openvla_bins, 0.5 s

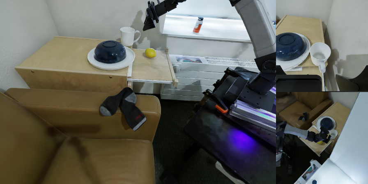R 45 -400 748, -87 20 45, 12 -80 59, 74. Camera 390, 6 -69 -72

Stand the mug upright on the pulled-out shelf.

130 126 131 125 128 130 254
